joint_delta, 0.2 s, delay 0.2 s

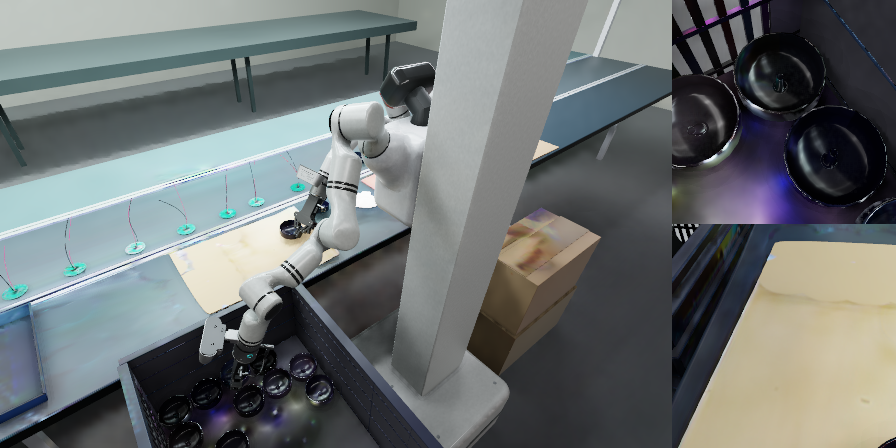R joints 94 129 -147 -45 -79 -33 144, 198 287 36, -11 63 -77, 99 17 0, 4. L joints 24 -100 25 39 133 55 -138, -74 653 -102, 17 30 -94, 86 -50 -1, 3. Camera -635 742 790, 64 -47 -60, -59 -81 0

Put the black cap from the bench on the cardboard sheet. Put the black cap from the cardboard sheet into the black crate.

R501498497495497502507515 L500500497498496499502511
